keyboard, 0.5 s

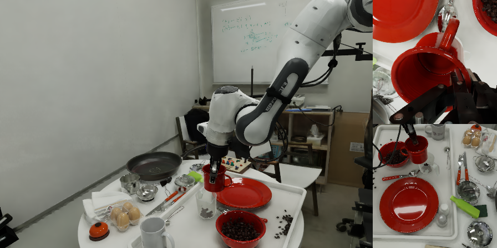R 71 426 809, -13 97 19, -19 17 -97, 9. Camera 607, -1 26 97, 100 5 0

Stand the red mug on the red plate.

> d37 f25 w38 e3 x9
